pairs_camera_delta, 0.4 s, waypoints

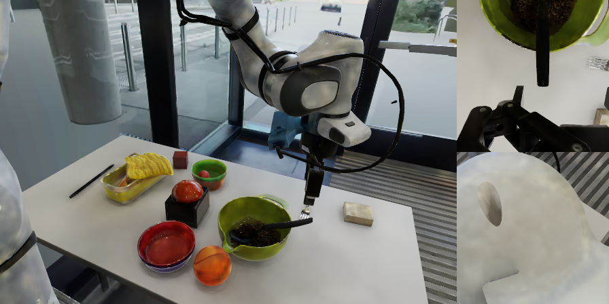R 186 92 666, -2 85 53, 24 -51 82, 87. Camera 596, 2 -87 -50

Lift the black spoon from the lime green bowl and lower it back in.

position x=-8 y=+8 z=-10 rotation rx=-2.4 ry=+0.4 rz=+0.4 grip=+1
